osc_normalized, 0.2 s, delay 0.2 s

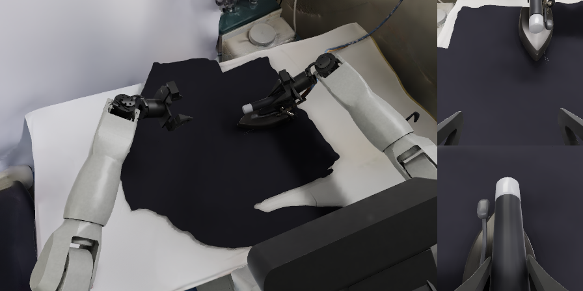R 596 -261 119, 3 82 -57, 100 -6 -4, 32. L 647 46 174, 4 -82 -57, -100 -5 0, 89. Camera 174 107 992, 35 -14 -93, -36 -93 0

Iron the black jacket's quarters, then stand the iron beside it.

[0.080, -0.004, -0.086, -0.012, -0.006, -0.002, 1.00, 0.049, -0.178, -0.009, -0.008, -0.009, -0.004, -1.00]
